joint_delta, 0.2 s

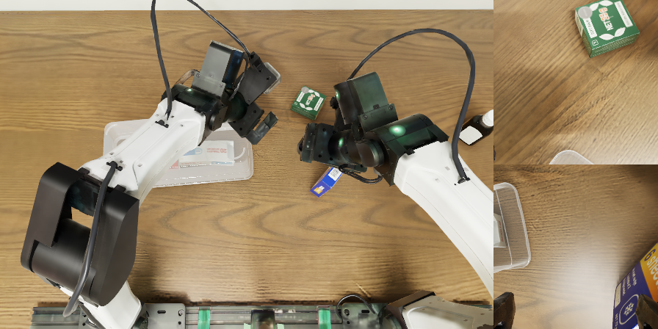R joints 21 86 63 -45 -9 30, 311 -105 142, 29 28 -92, -10 -94 -32, 70. L joints -25 108 75 -21 16 19, 418 15 117, 41 -47 -78, -75 -66 1, 94. Camera 61 34 787, 33 0 -95, 0 -100 0

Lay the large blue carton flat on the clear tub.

R477516553451488515494 L457543556498436413495
